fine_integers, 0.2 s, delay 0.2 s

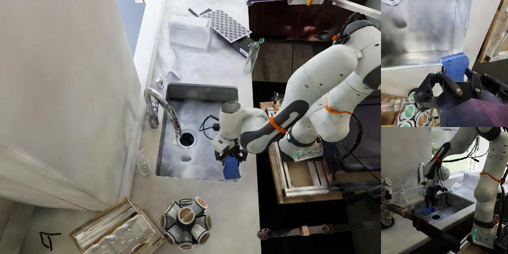R 356 136 90, -11 30 -95, -98 11 14, 66. Camera 555 485 1162, -2 -45 -89, -100 3 0
35558,13578,9033,-19684,22437,4574,6561

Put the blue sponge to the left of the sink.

31774,25883,7118,-17071,23605,3805,2563
